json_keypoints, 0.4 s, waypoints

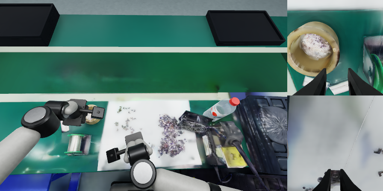R 411 18 57, 0 0 -100, 96 29 0, 11. L 537 247 101, 0 0 -100, -100 7 0, 26. Camera 377 3 666, 43 -3 -90, -2 -100 2
{"right": {"points": [411.7, 17.9, 177.4, 396.5, 13.3, 57.4, 426.1, 22.2, 57.3]}, "left": {"points": [537.2, 247.3, 221.0, 514.4, 249.1, 101.0, 560.0, 245.8, 101.0]}}

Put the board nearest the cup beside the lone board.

{"right": {"points": [422.0, 84.8, 175.9, 408.4, 82.5, 55.9, 435.2, 86.4, 55.9]}, "left": {"points": [536.6, 247.8, 221.0, 514.8, 249.3, 100.9, 559.6, 246.1, 101.1]}}
